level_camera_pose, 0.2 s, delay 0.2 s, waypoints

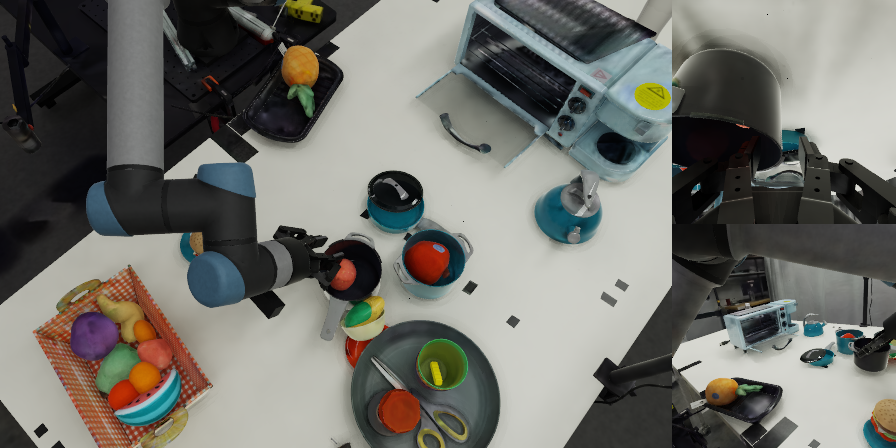R -16 882 399, 52 71 48, -68 0 74, 35. Camera 971, 0 89 46, 100 0 0
R496721350552571548432500574035

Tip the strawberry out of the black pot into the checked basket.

R496722350552570549432500573000
